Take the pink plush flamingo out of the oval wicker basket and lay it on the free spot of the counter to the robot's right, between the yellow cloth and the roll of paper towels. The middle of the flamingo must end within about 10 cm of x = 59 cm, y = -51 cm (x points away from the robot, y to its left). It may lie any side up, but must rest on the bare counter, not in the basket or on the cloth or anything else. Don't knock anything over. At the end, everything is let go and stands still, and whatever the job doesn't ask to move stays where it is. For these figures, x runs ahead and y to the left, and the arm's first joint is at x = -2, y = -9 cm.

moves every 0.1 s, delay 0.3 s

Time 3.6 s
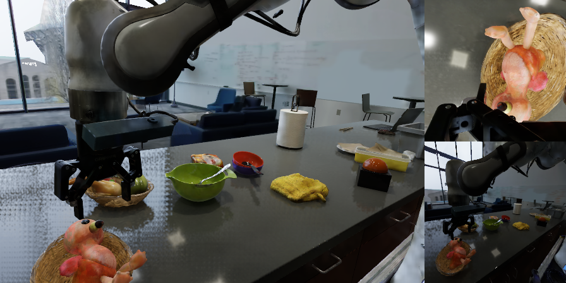C516 R453569356499600497437498422087e564456366

R486505500
R487505500
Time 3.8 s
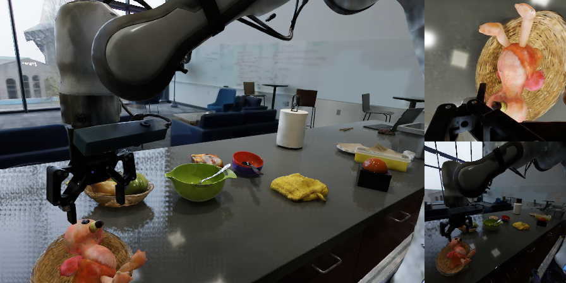C516 R452570356500600498437498422087e563457366

R488504500
R488504500
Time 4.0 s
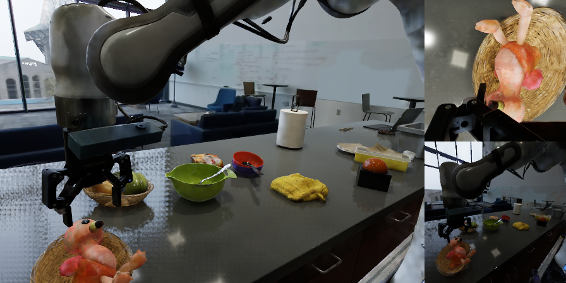C516 R450571355500600498437498422087e561459366

R489504500
R491502501
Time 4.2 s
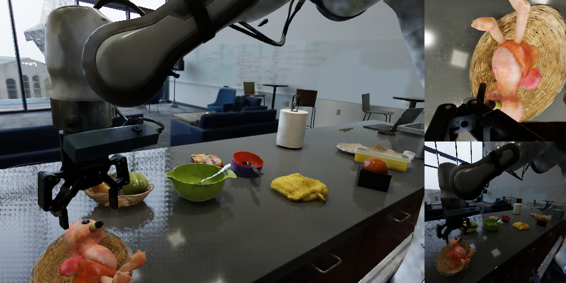C516 R449572355500600498437498422087e559460366

R493501502
R495499503
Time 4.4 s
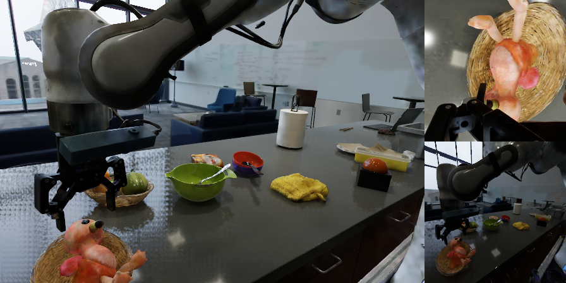C516 R448573354500600498437498422087e559460366

R496498504
R497498503
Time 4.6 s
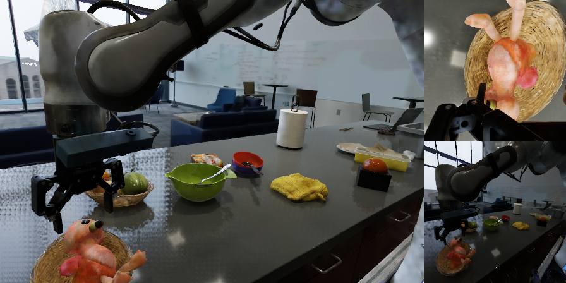C516 R447574354500600497437498422087e558461366

R497498503
R497498502
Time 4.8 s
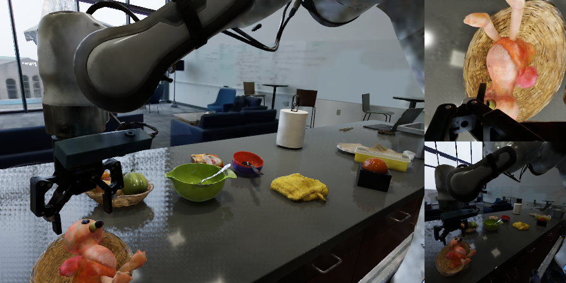C516 R447574354500600497437498422087e557462367

R498499501
hold
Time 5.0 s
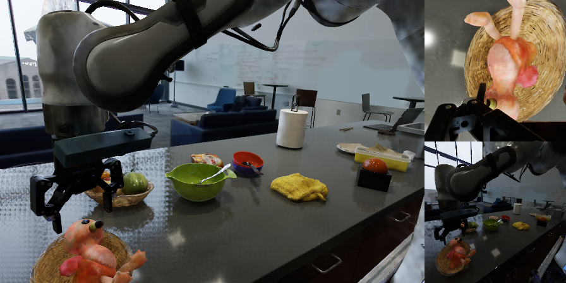C516 R446573355500600498437499422087e557462366

hold
hold
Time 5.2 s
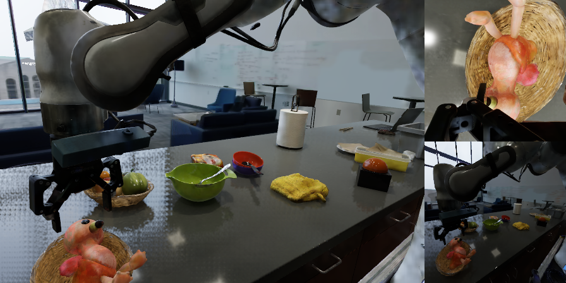C516 R446573355501600499436500423087e557462366

hold
hold
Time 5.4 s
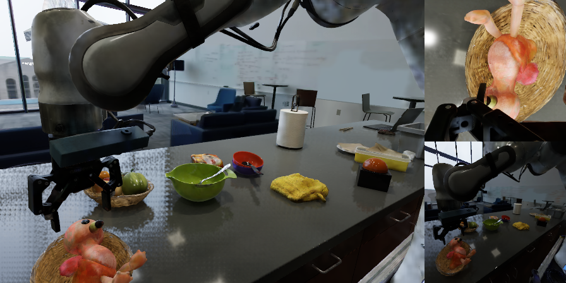C516 R446573355501600499436500423087e557462366

hold
R504509499
R509518498
R512530498
R513538497
R510542498
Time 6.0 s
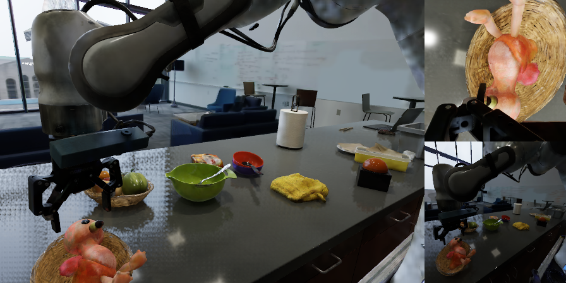C516 R446574355501600499436500423087e556462366

R508543498
R504541498
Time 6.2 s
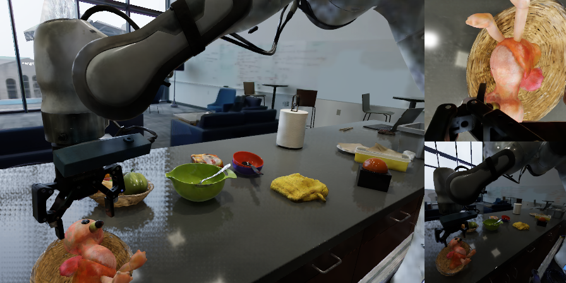C516 R448579355502600500436501423087e555463367

R502540498
R501535498
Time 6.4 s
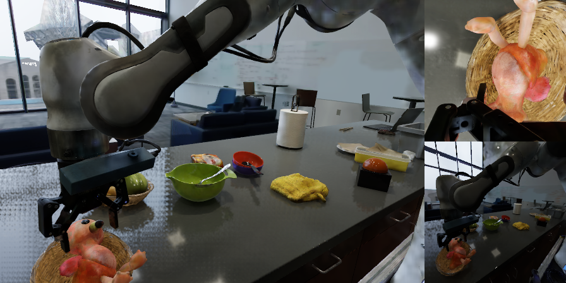C516 R450586355502600500436501423087e554465367

R501531498
R500522499
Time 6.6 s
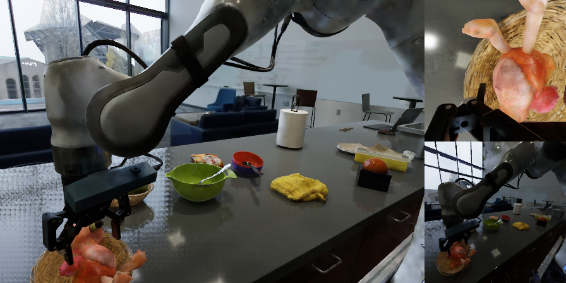C516 R450592355502600500436501423087e552467368

R500516499
R499508499499500503460
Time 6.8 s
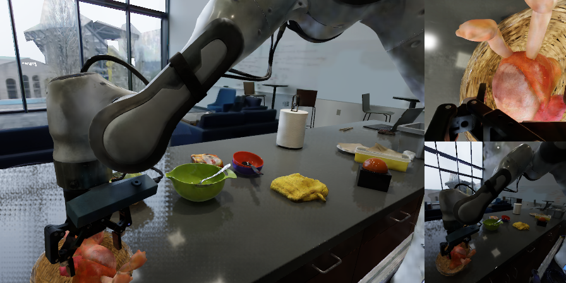C516 R450597354503600500436501423087e550470368

R498503499499500503460
R499500499500500502460
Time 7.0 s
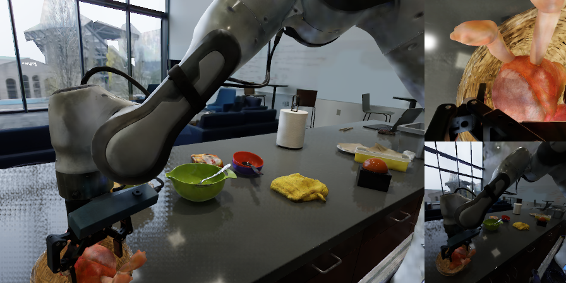C516 R451601354503600500436501423087e549471368

R500500500500500502460
R501500500500500502460
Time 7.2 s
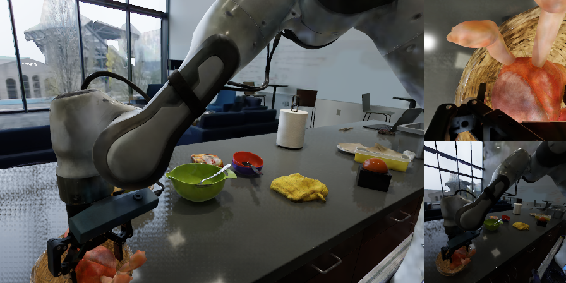C516 R450601354502600499436501423079e549472368

R501500500500500502460
R501500500500500502460
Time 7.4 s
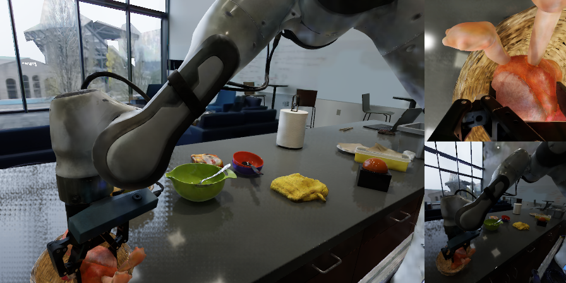C516 R450601354502600499436501423067e549472368

R502500500
R503500500
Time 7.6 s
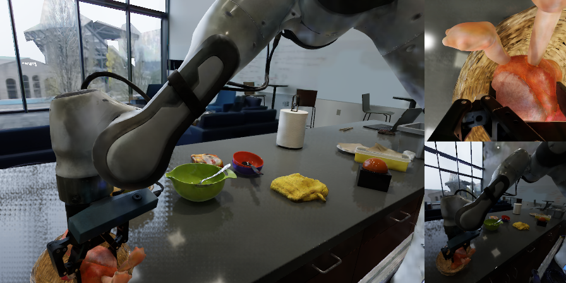C516 R450601354501600499436500423067e549472368

R504500500
R504499500
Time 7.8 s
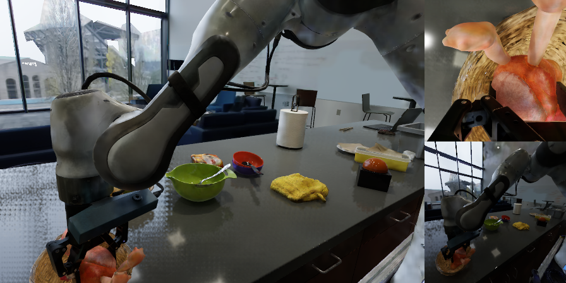C516 R449601354500600499436500423067e549472368

R504491500
R504483500
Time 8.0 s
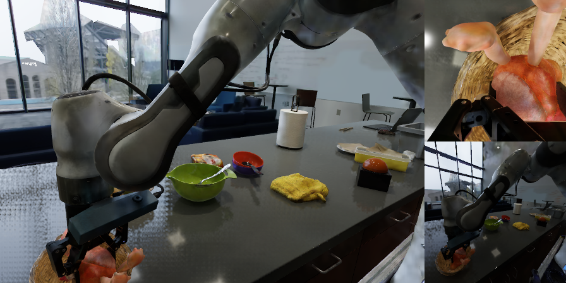C516 R449602354500600499436499423067e549472368

R504468500
R503454500
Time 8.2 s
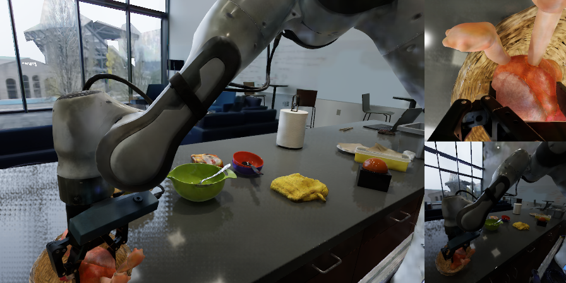C516 R449602354499600499436499423067e549471368

R504441500
R506432498
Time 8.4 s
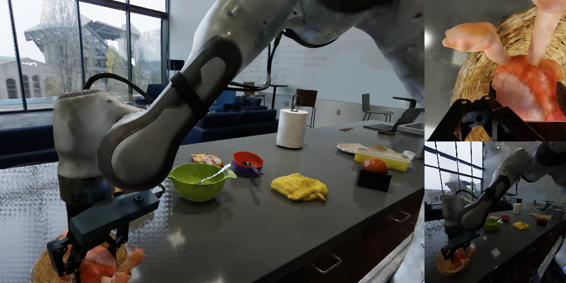C516 R449600354499600500437499423067e550470368

R510429500498500497490
R514430503497499497490
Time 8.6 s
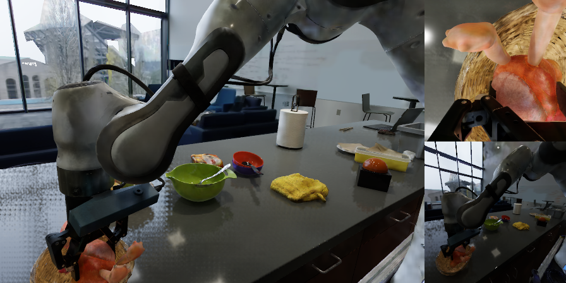C516 R449596355498600501436500423067e551468367

R518438508496498497490
R521446512496497498490
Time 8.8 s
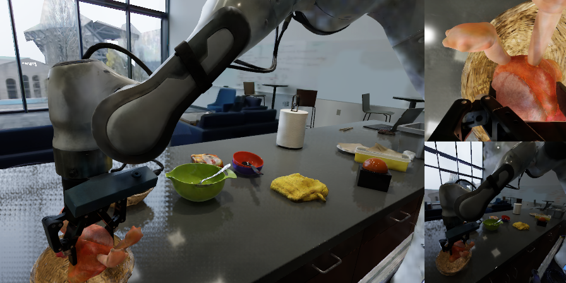C516 R448585355498600502435501424067e555464366

R518464508496497498490
R514478502496497498490
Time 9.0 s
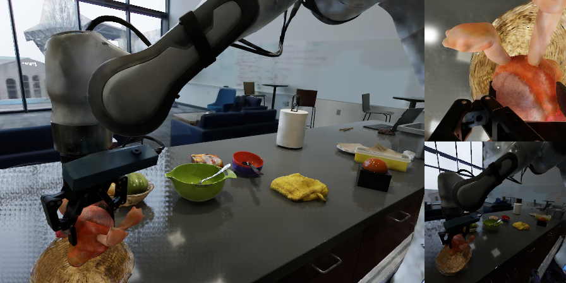C516 R450575357499600503435501424067e559459365

R509488495496497498490
R506492492496497498490
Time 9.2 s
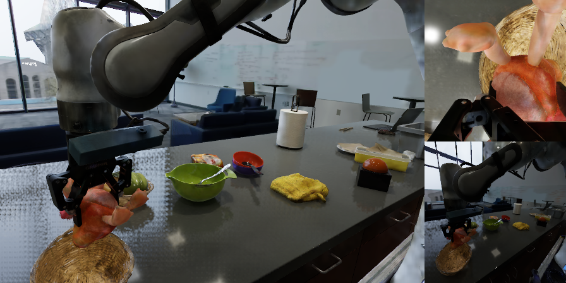C516 R452569360498600503435501424067e563456364

R504492491495497498490
R503492495496497498490
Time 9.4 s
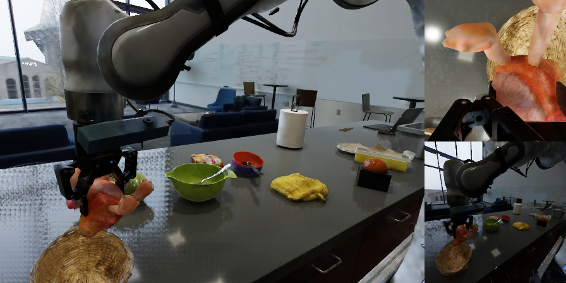C516 R453568361499600503434501424067e564455364

R501492498498498499490
R499494501
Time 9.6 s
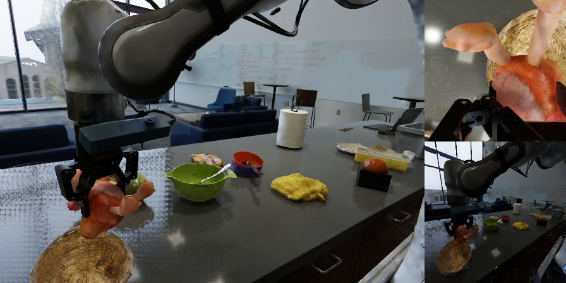C516 R454568360499600502435501424067e565455364

R498496500
R498498499
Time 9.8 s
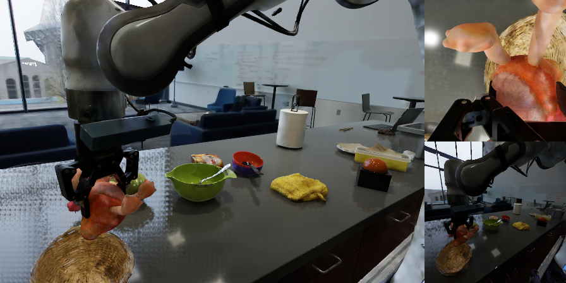C516 R455567359500600499436500423067e565455364

R498500499
R498501500
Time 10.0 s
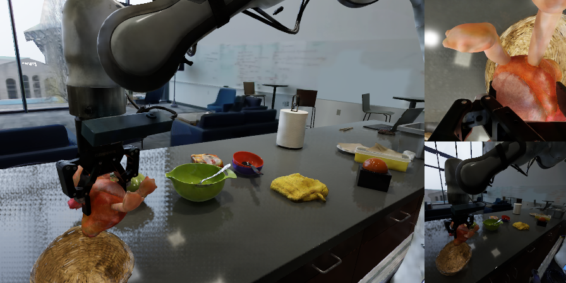C516 R455566359500600499437500423067e566454364

R498501500
R499502500
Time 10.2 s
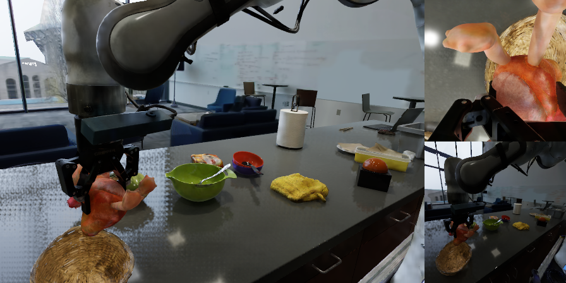C516 R454566359500600499437500423067e566454364

R499502500
R499502500
R499502500
R499502500
R499502500
R505501507
R511500514500501500490
R521499525500502500490
R529498533
R536495538501502501490
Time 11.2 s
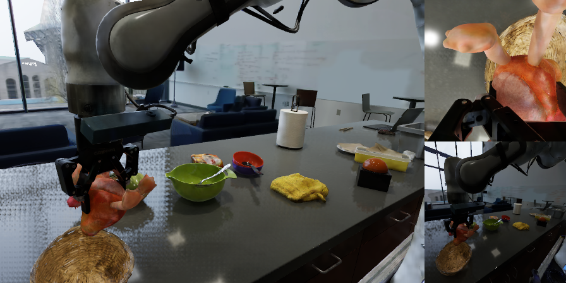C516 R455566359500600499437499423067e566454365

R539493539502502501490
R540492538502502502490
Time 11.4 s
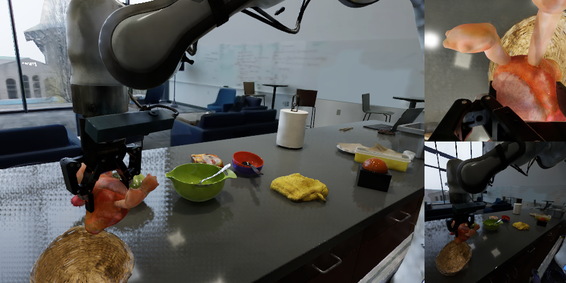C516 R457567363502600498436499423067e567454365

R540492537502502502490
R539493536502502503490
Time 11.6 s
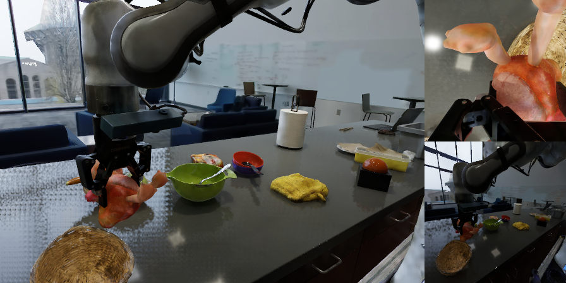C516 R460567368502600497435499424067e569452366

R539493536502502503490
R539494536502502503490
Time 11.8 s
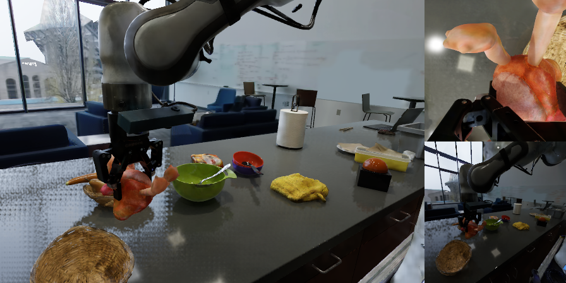C516 R465566373503600497434500424067e573450366

R539494536503503503490
R539494537503503503490
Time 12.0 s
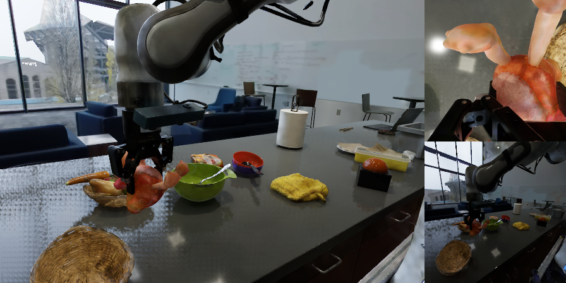C516 R471565380503600497434499425067e577448365

R538494536503502502490
R538494536502502502490
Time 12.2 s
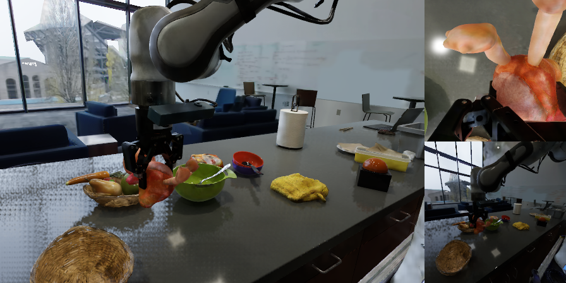C516 R475565384502600497433499426067e579447364

R537494536502502503490
R537495536502502503490
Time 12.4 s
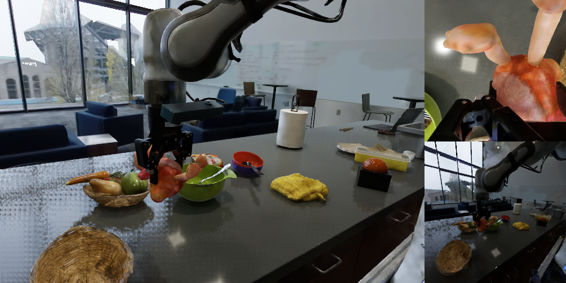C516 R481565390502600497432500427067e583445363

R538495536503502503490
R538495535503502502490
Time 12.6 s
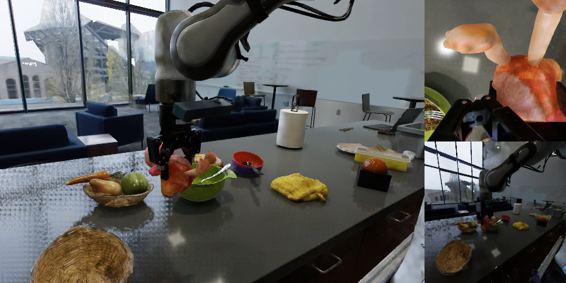C516 R484564394503600497431500427067e585444363

R537495534503502502490
R537495534502502503490
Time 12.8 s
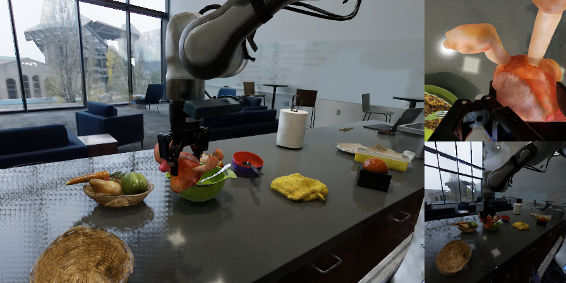C516 R490564401502600497430499428066e588443362

R536495534502502503490
R537495535502502503490
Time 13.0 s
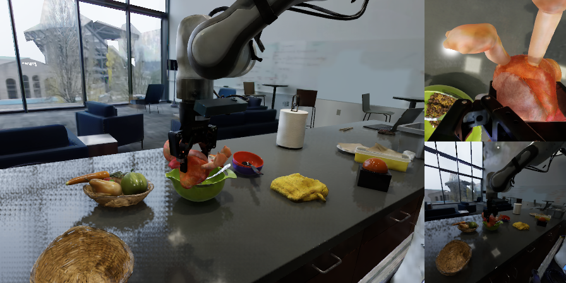C516 R495564407503600497430500429066e590442362

R536495535503502502490
R536495534503502502490
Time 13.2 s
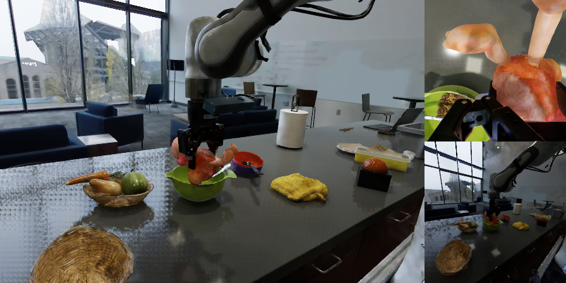C516 R499564410502600497429499429066e591442361

R535496534503502502490
R536496534503502502490
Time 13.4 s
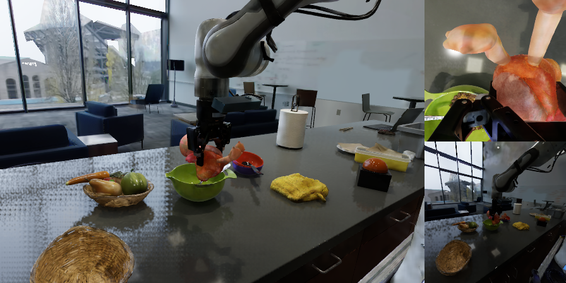C516 R504564416502600497428499430066e593442361

R536496534503502502490
R536496534503502502490
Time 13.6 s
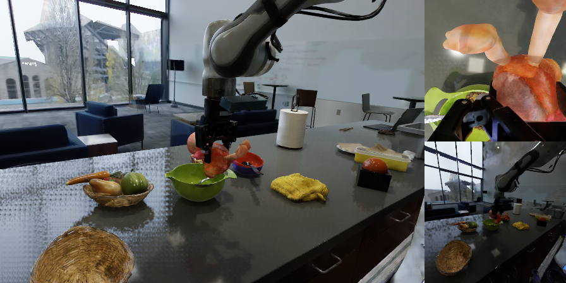C516 R510563422502600497428499431066e594441362

R536496533503502502490
R535496533502502502490
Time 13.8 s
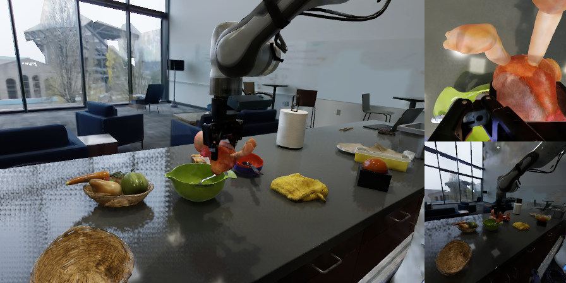C516 R514563428502600497427499432066e595441362

R535496533502502502490
R535496533503502502490
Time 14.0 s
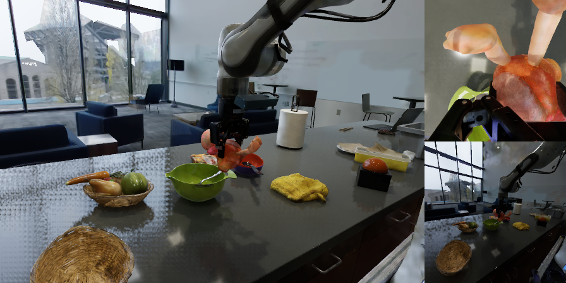C516 R518563432502600497426499432066e596441363

R534497533503502502490
R533497534503502502490
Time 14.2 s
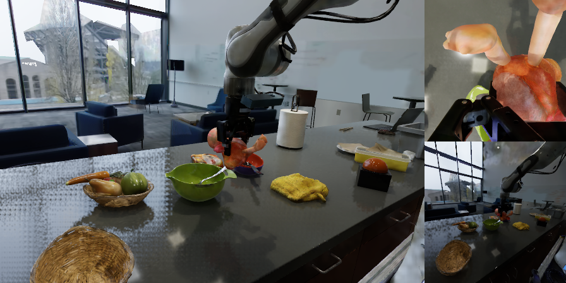C516 R524563438502600497425499433066e597441363

R533497534502502502490
R532497535502502501490
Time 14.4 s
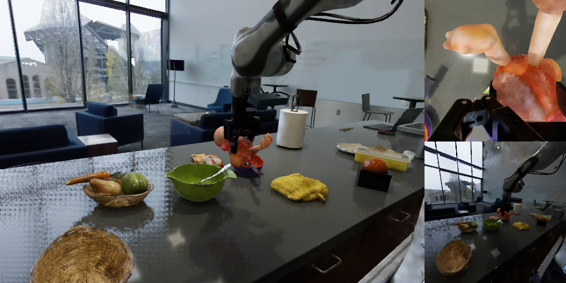C516 R529563443501600497425499434066e598441364

R531498537502502501490
R530499538
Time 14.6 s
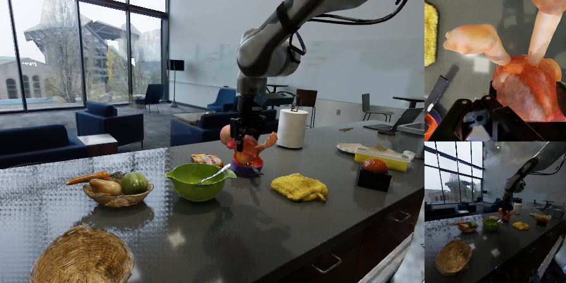C516 R534563448501600497424499435066e599441365

R529501539502502501490
R529503540
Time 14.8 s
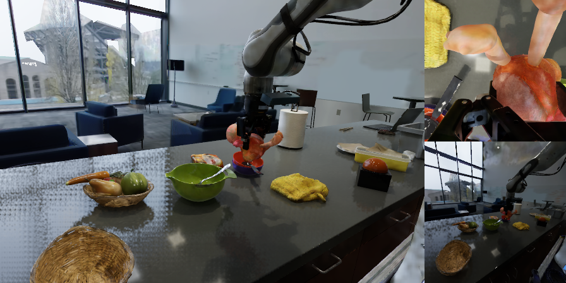C516 R538562452501600498423499436066e599441365

R529504541501502500490
R528505542
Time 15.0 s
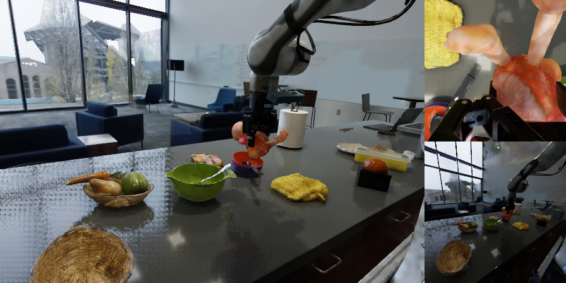C516 R543561456500600498423499437066e600441366

R528505542
R529505542500502499490
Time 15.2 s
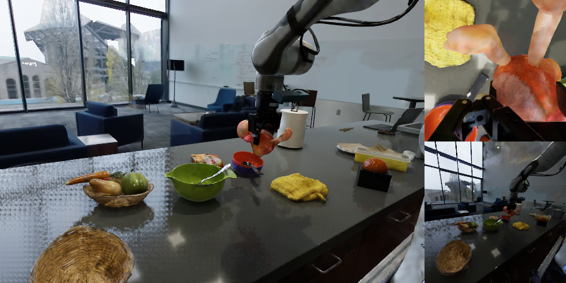C516 R549561463500600499422499438066e600441368

R530505541
R530504541
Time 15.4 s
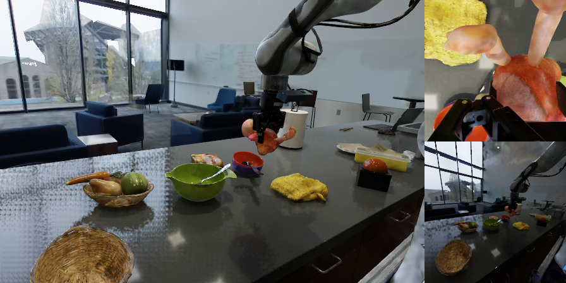C516 R552561467500600499421499438066e600442370

R530504541499502500490
R530504540
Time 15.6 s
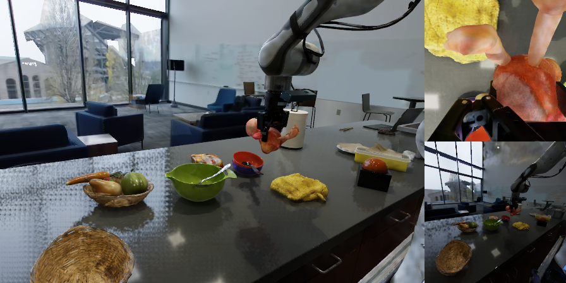C516 R558561474500600500421499439066e600443374

R530504540499502500490
R530504540
